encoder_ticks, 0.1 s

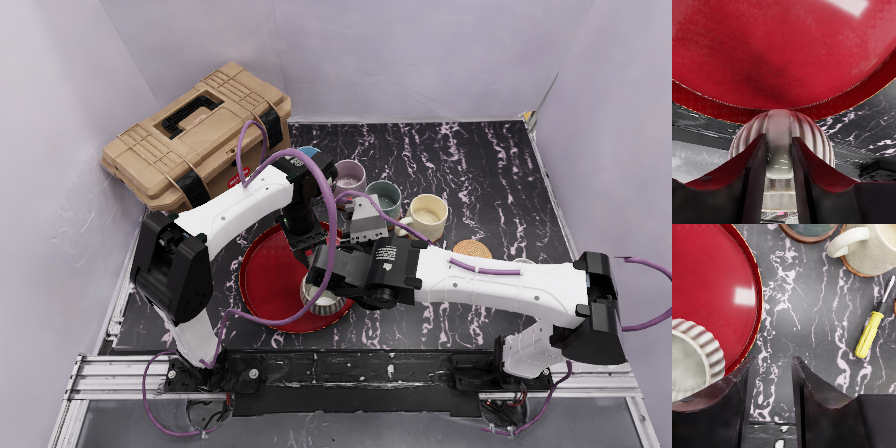R joints 75 91 81 -65 47 60, 180 -27 199, 76 -1 -65, 10 -99 13, 27. L joints -36 102 85 -75 2 -61, 218 96 124, -6 0 -100, 42 -91 -2, 16. Camera -126 22 852, 51 2 -86, 0 -100 -3
2906,3084,2971,1312,2582,2725,27,1634,3214,3010,1198,2074,1352,16

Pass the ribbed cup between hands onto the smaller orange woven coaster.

2937,3181,3075,1233,2633,2767,27,1666,3194,2973,1224,2100,1301,0
